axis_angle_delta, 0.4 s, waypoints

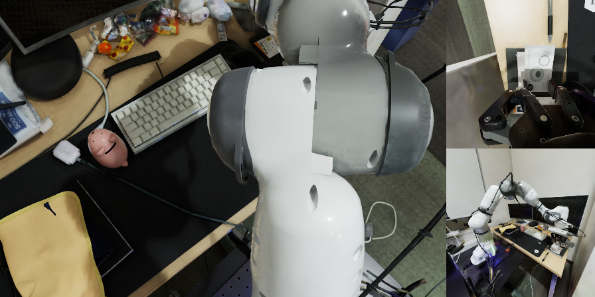R 387 -551 85, -2 -3 -100, 26 97 -3, 43. Camera 125 12 936, 25 -25 -93, -71 -71 0

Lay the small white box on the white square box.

position: 1.4 -0.2 -3.0; rotation: 0.72 -0.51 0.47 2.2; gripper: 0.3
